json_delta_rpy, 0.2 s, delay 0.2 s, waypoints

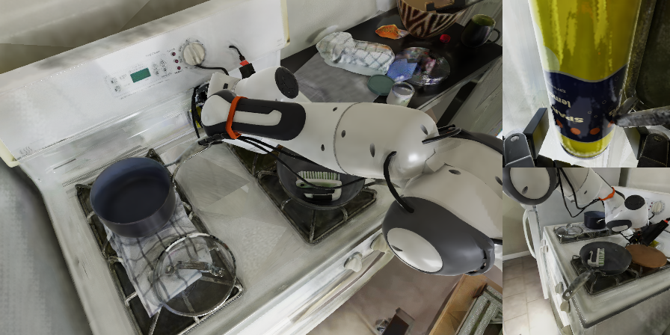R 899 -30 34, 71 17 -69, -71 16 -69, 72. Camera 333 342 732, 40 -40 -82, -71 -71 0

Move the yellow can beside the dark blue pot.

{"arm": {"position": {"x": 2.9, "y": 0.5, "z": -1.8}, "rotation": {"roll": 0.2, "pitch": 0.0, "yaw": 0.2}, "grip": 0.31}}
